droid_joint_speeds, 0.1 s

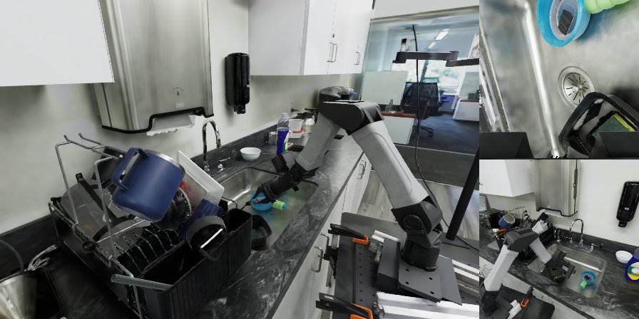R joints -20 130 64 23 -5 86, 503 -118 149, 71 -16 -69, -67 17 -72, 18. Camera 97 573 620, 53 -77 -35, -82 -57 -1

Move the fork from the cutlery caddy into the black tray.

[-0.03, 0.28, 0.00, 0.32, -0.09, 0.05, 0.82]
